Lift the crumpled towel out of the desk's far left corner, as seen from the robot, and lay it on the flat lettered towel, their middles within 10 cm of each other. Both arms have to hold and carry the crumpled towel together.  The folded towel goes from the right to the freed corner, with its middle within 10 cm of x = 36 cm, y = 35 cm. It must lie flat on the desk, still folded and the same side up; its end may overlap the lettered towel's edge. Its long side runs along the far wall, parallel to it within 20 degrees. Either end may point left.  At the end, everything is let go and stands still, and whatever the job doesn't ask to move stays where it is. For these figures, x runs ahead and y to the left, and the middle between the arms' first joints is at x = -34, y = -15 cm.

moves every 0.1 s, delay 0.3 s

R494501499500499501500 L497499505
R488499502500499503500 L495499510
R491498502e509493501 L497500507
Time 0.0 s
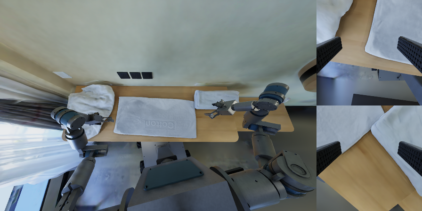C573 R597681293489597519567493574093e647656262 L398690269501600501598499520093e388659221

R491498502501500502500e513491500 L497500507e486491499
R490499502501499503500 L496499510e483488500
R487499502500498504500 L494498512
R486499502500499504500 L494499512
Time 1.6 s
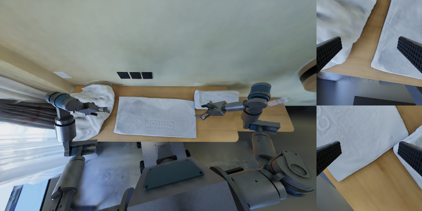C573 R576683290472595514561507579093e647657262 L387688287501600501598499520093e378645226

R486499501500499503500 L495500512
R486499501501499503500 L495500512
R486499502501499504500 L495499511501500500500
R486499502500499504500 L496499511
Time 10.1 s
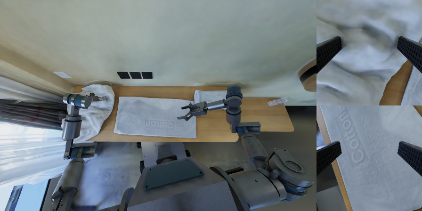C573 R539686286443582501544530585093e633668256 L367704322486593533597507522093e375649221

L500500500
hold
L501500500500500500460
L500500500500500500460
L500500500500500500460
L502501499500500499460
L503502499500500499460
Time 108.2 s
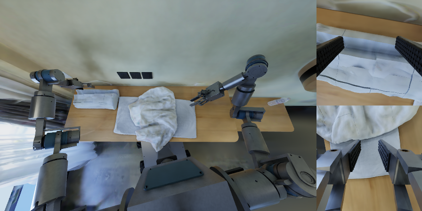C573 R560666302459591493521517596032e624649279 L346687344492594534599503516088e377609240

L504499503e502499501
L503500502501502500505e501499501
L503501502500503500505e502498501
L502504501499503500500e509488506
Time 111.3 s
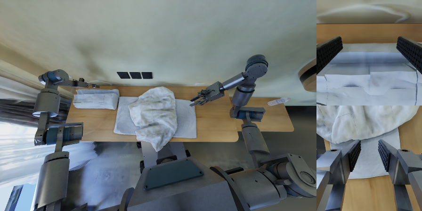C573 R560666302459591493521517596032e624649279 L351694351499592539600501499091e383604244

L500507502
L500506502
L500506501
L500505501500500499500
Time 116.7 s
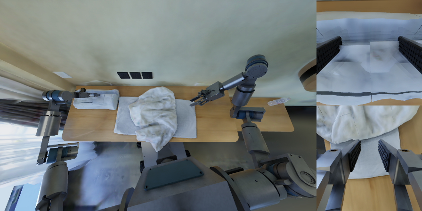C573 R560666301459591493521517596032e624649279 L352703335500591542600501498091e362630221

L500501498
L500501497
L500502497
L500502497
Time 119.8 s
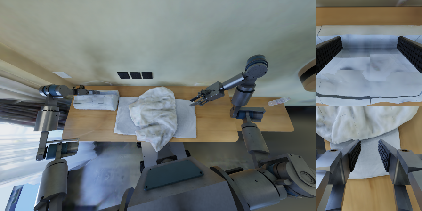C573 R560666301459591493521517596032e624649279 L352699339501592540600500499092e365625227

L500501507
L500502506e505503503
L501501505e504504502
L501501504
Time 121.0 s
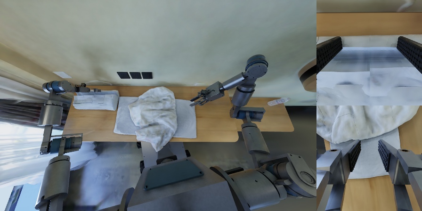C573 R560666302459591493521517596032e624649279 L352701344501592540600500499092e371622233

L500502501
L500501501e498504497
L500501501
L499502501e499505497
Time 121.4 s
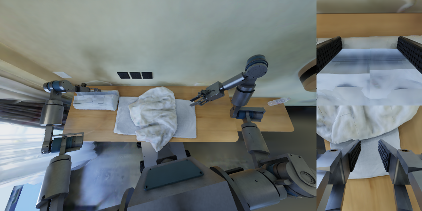C573 R560666302459591493521517596032e624649279 L352701345501592540600500499092e372622234

L500502501e499505497
L500502501e498505497
Le498504497
Le498504497
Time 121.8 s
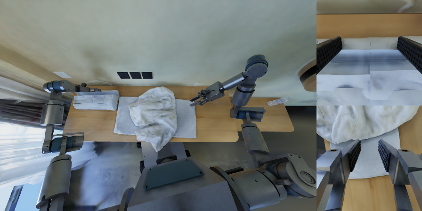C573 R560666302459591493521517596032e624649279 L352701345500591541600500499092e372623234

Le498504497
Le497503497
Le497503497
Le497503497
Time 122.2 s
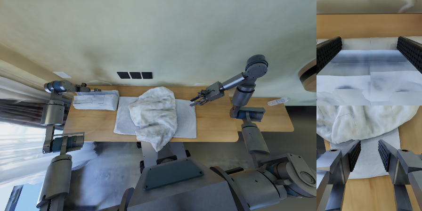C573 R560666302459591493521517596032e624649279 L352702346500591541600500499092e373623234

L500500501e498505497
L500501500e499505497
L501502500e498505497
L500503500
L500503500
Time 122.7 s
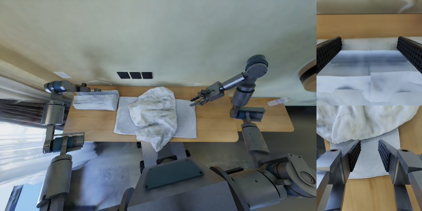C573 R560666302459591493521517596032e624649279 L352702346500591541600500499092e373623234

L500503500e499505497
L500502500
L500502501
L500502501
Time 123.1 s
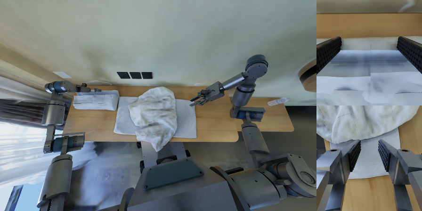C573 R560666302459591493521517596032e624649279 L352703346500591541600500499092e373624234

L500502500e499505497
L500502500e499506497
L500502500
L500503500e499505497
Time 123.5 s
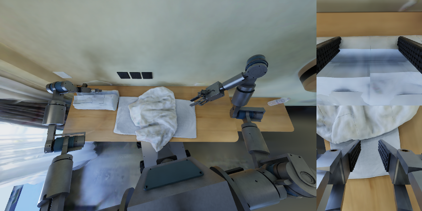C573 R560666302459591493521517596032e624649279 L352704346500591541600500499092e373624234

L500503500e498505497
L500502500e499505497
L500502500e499505497
L500503500
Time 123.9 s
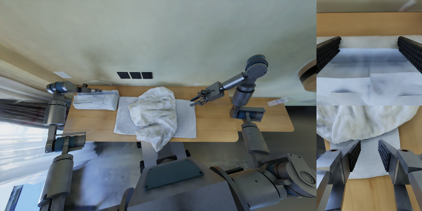C573 R560666302459591493521517596032e624649279 L352704346500591541600500499092e374624234

L500503500e499505497
L500500500
L500500500
hold
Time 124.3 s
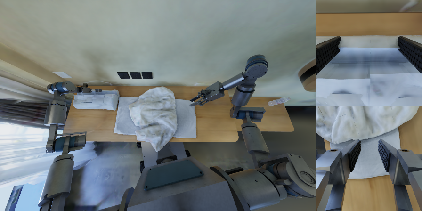C573 R560666302459591493521517596032e624649279 L352705346500591542600500499092e374625234

hold
hold
hold
hold
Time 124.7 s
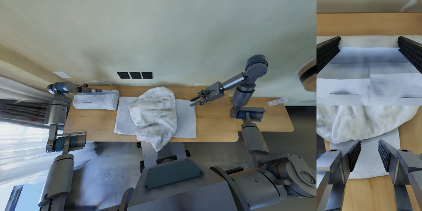C573 R560666302459591493521517596032e624649279 L352705346500591542600500499092e374625235

L500498502
L500496504
L500498504
L500500504
L500501504
L500501504
L501500503
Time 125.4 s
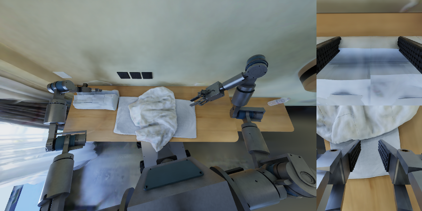C573 R560666302459591493521517596032e624649279 L352705347500591541600500499092e375623236

L501500502e501503499
L500502501e501504499
L500502502
L500502502e500503499
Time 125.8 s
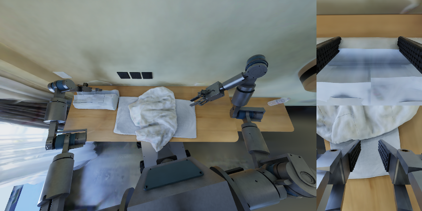C573 R560666302459591493521517596032e624649279 L351705348500591541600500499092e377621238

L500502501e499504498
L501502501e498505498
Le498504498
L500502500e498505497
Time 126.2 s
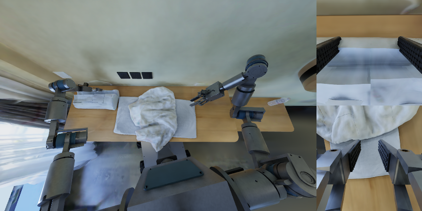C573 R560666302459591493521517596032e624649279 L352706349500591541600500499092e378620239

L500502500e498505497
L500502501e498505498
L500502501e499505498
L500502500e498506497
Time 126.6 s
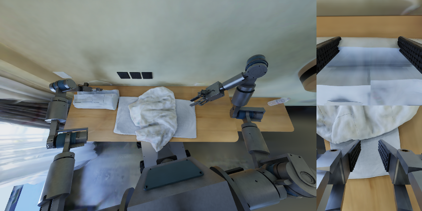C573 R560666302459591493521517596032e624649279 L351707349500591542600500499092e379620239

Le497507496
Le497506496
Le497506496
Le497506496
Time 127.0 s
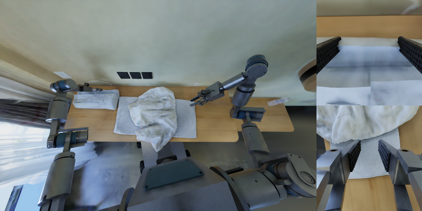C573 R560666302459591493521517596032e624649279 L351707350500591542600501498092e379620240

Le497506496
Le498506497
Le498506497
Le497506497
Le497506497
Le497506497
L501500498e494511493
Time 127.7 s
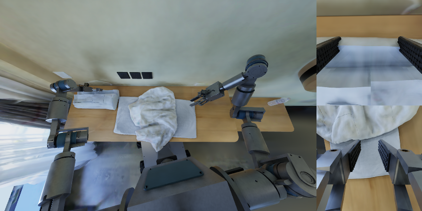C573 R560666301459591493521517596032e624649279 L351707350500591542600501498092e379621239

L501499496e491515490
L500500493e490517488
L500499492e490516487
L500499491e490516487
L499499491e491514487
L500499491
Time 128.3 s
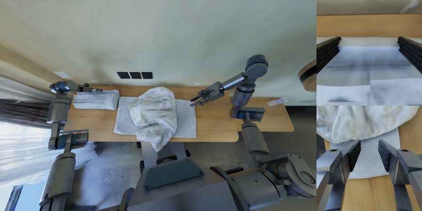C573 R560666302459591493521517596032e624649279 L352707348500591542600501498092e377624237

L500500491
L500500491
L499500491
L499501491
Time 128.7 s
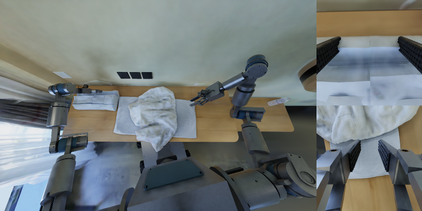C573 R560666302459591493521517596032e624649279 L352706345500591542600501498092e374629232

L499501492
L500501494
L500501494
L500501494
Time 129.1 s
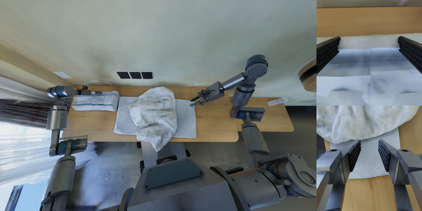C573 R560666302459591493521517596032e624649279 L352705342500591542600501498092e371632229

L500502494
L500502494
L500502495
L500502495
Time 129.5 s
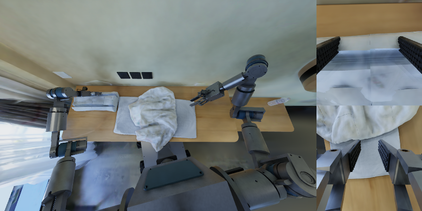C573 R560666302459591493521517596032e624649279 L352705340500591542600501498092e370634227

L500502496
L500501497
L500501497
L500502497
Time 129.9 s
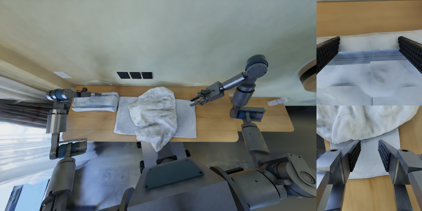C573 R560666302459591493521517596032e624649279 L352706338500591542600501498092e369636225

L500502497
L500501497
L500502496
L500502496
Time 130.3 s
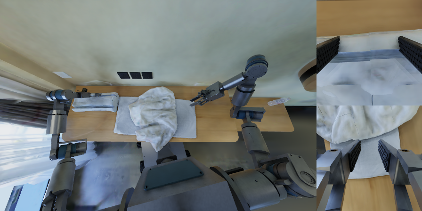C573 R560666302459591493521517596032e624649279 L352706337500591542600501498092e369636224

L500502497
L500502497
L500501497
L500502497
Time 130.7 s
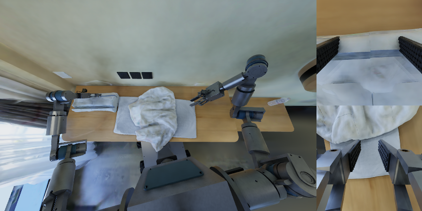C573 R560666302459591493521517596032e624649279 L352706336500590543600501498092e368637223

L500502497
L500502496
L500502497
L500501498
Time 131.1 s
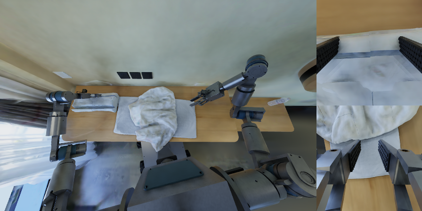C573 R560666301459591493521517596032e624649279 L352706335500590543600501498093e368638222

hold
L500501498
L500501499
L500500500
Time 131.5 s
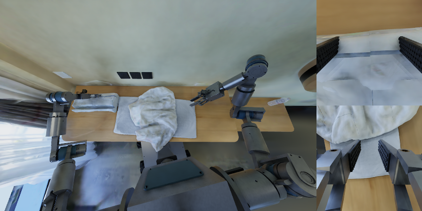C573 R560666301459591493521517596032e624649279 L352706335500590543600501498093e368638222

hold
L500500500
L500499500
L500498500
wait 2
